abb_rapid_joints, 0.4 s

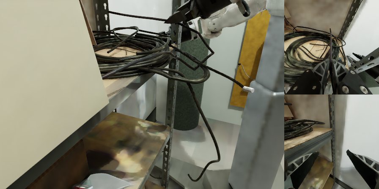R joints -124 -93 97 -99 0 -9 8, 362 -230 -34, 96 1 -29, -1 -100 -4, 78. L joints 115 -70 -71 -129 -25 39 -2, 344 14 88, 66 -56 -50, -50 -82 27, 6. Camera 471 585 170, -8 -88 -46, -100 9 -1
T_ROB_R: MoveAbsJ [-123.6,-92.7,96.8,-99.2,0.4,-9.1,7.7], vmax, fine, tool0;
T_ROB_R: g_MoveTo 78.2;
T_ROB_L: MoveAbsJ [114.9,-69.7,-71.5,-129.0,-24.8,39.0,-1.6], vmax, fine, tool0;
T_ROB_L: g_MoveTo 5.9;

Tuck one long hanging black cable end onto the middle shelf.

T_ROB_L: MoveAbsJ [100.6,-74.6,-68.9,-120.7,-27.7,49.1,-3.5], vmax, fine, tool0;
T_ROB_L: g_MoveTo 0.0;
